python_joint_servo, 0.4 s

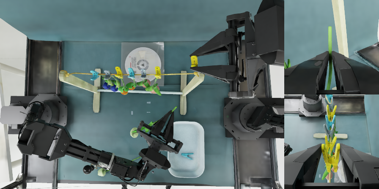R joints -35 -12 -34 30 82 -26, 116 -119 575, 1 86 -51, 100 0 2, 21. L joints -21 29 -17 92 83 -100, 6 -90 322, 88 -47 1, -47 -88 -6, 3. Camera 7 -20 975, 10 4 -99, 1 -100 -3
right.servo_j([-0.608, -0.209, -0.595, 0.532, 1.433, -0.459])
right.gripper.move(0.021)
left.servo_j([-0.373, 0.515, -0.298, 1.612, 1.455, -1.744])
left.gripper.move(0.003)

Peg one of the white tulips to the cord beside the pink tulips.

right.servo_j([-0.519, -0.160, -0.586, 0.444, 1.434, -0.431])
right.gripper.move(0.010)
left.servo_j([-0.261, 0.678, -0.493, 2.055, 1.631, -1.939])
left.gripper.move(0.000)
